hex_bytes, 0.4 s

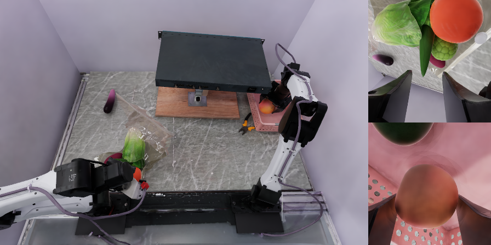R 442 789 581, 8 96 27, 72 13 -68, 74. L -226 705 223, 19 88 44, -30 48 -82, 42. Camera 855, 2 86 52, 100 -2 0

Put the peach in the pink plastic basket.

7DE80985A8088177FA030800800800800800800878
